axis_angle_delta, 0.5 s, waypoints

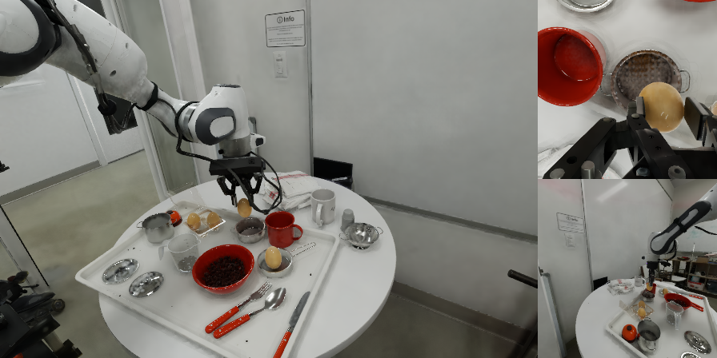R 713 -11 142, -1 1 -100, -52 85 1, 38. Camera 149 -517 598, 72 52 -46, 54 -84 -9

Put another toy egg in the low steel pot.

position: 0.8 -0.4 -0.7; rotation: -0.69 -0.28 -0.67 0.5; gripper: 0.0
